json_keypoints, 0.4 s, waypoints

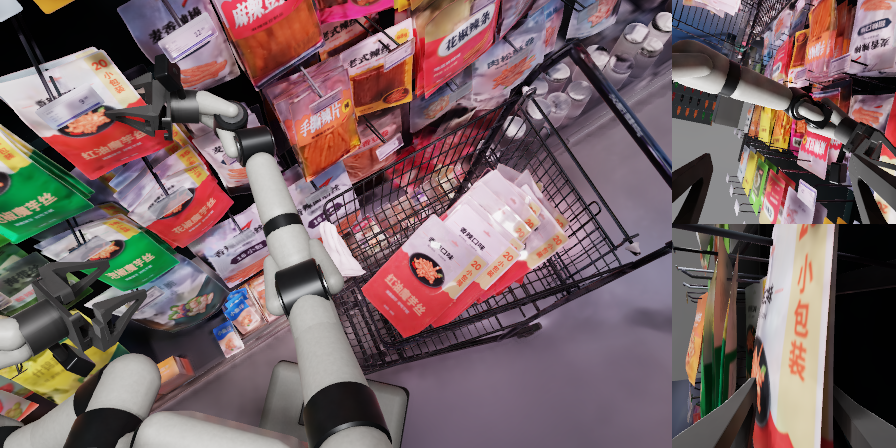R 494 321 1297, -30 89 34, 95 32 0, 38. L 209 202 1305, 74 -44 -52, 38 90 -22, 90. Camera 116 -202 1954, 32 17 -93, 19 -98 -11
{"right": {"points": [530.1, 214.2, 1256.5, 466.8, 312.0, 1297.3, 522.1, 330.4, 1297.5]}, "left": {"points": [120.3, 254.8, 1367.3, 229.5, 251.2, 1293.2, 187.7, 152.8, 1317.7]}}

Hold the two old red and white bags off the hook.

{"right": {"points": [530.7, 214.0, 1255.7, 477.7, 315.0, 1297.1, 511.8, 326.5, 1297.2]}, "left": {"points": [120.3, 254.8, 1367.2, 229.5, 251.1, 1293.2, 187.8, 152.9, 1317.5]}}
